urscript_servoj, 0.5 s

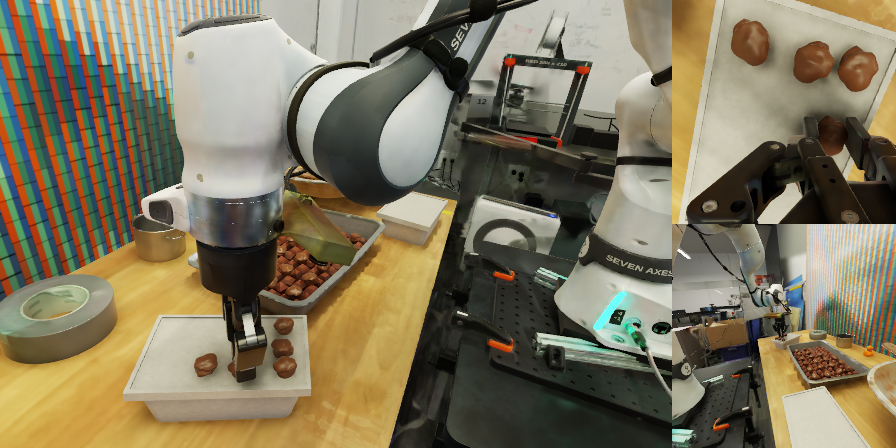R joints 19 31 26 -116 -20 141 10, 420 419 76, -3 -1 -100, -74 67 2, 22. Camera 213 680 414, 35 -83 -43, -90 -43 9
servoj([0.3328, 0.5395, 0.4545, -2.0176, -0.3486, 2.4693, 0.1751])
rq_move(187)

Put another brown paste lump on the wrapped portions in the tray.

servoj([0.3504, 0.5300, 0.4355, -2.0330, -0.3645, 2.5084, 0.1917])
rq_move(193)
